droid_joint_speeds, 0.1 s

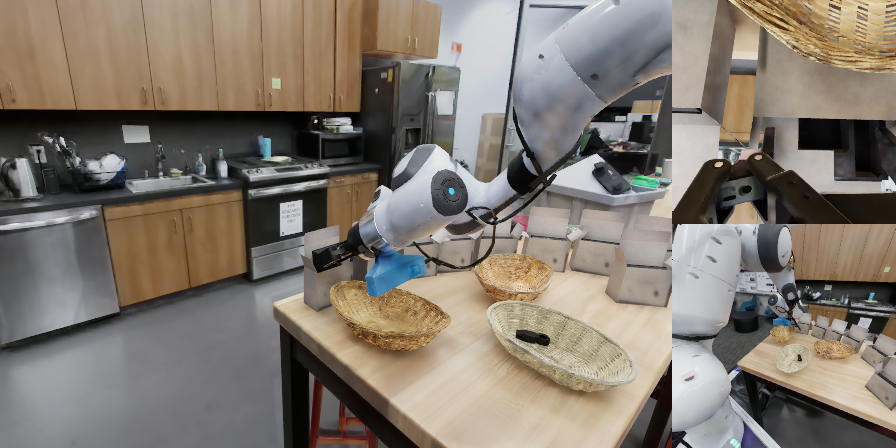R joints -7 25 17 -104 -135 175 126, 724 168 104, 79 13 -59, -18 98 -4, 72. Camera 77 516 423, 84 -45 -31, -47 -88 1

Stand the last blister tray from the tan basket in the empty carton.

[0.00, 0.00, 0.00, 0.00, 0.00, 0.00, 0.00, 0.27]
